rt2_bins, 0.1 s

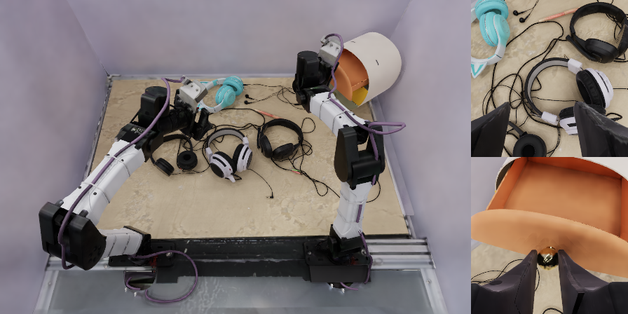R 560 -313 226, 70 -69 -19, -69 -72 4, 21. L 348 109 255, 64 -63 -43, -70 -71 0, 63. Camera -161 15 954, 48 0 -88, -1 -100 0

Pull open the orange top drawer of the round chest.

0 125 134 128 128 129 128 255 128 128 128 128 128 128 75
